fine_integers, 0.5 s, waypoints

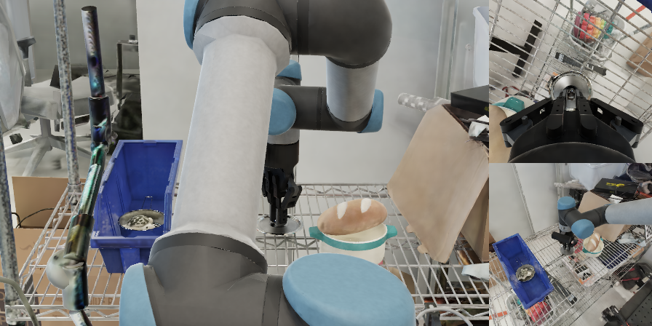R 777 61 44, 0 0 -100, 85 53 0, 16. Camera -595 68 665, 94 4 -35, 4 -100 0
77718,6075,4438,-15300,-27434,30,1576

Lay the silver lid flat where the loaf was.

85912,-4635,5058,-15314,-27459,8,0
